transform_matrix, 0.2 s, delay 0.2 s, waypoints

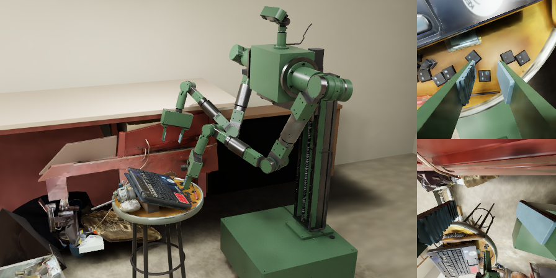R 394 -398 128, 28 1 -96, -96 -3 -28, 86. L 414 -77 15, 33 -10 -94, -26 -97 1, 31. Camera 938 1681 909, -32 -88 -34, -94 34 0
right matrix: 0.034 -0.960 0.277 0.394 -0.999 -0.033 0.007 -0.398 0.002 -0.277 -0.961 0.128; gripper: 0.086
left matrix: 0.907 -0.261 0.332 0.414 -0.243 -0.965 -0.095 -0.077 0.345 0.006 -0.939 0.015; gripper: 0.031

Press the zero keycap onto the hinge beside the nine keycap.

right matrix: 0.032 -0.960 0.278 0.394 -0.999 -0.032 0.007 -0.397 0.002 -0.278 -0.961 0.128
left matrix: 0.907 -0.262 0.330 0.415 -0.244 -0.965 -0.095 -0.074 0.344 0.006 -0.939 0.013; gripper: 0.004
